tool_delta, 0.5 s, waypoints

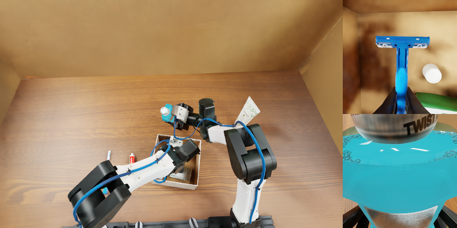R 2 760 423, -86 33 39, 26 -38 89, 66. L 0 819 223, -9 95 31, 98 13 -14, 9. Camera 854, 1 87 49, 100 -1 0

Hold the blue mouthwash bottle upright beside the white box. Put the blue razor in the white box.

R500500500500500500459 L504497499501501501491
